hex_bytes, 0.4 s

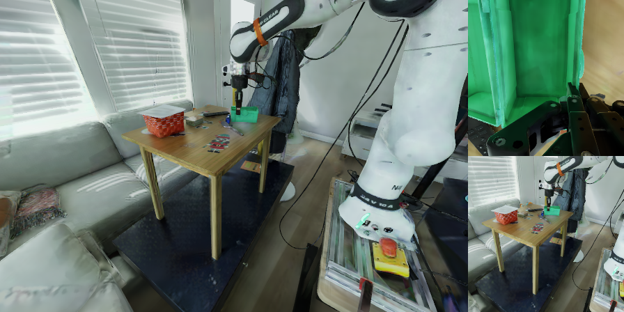R 24 246 828, -2 100 2, 0 2 -100, 4. Camera 302, 1 52 86, 100 -1 0

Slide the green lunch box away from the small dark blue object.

80480B8027F17FF802FFF
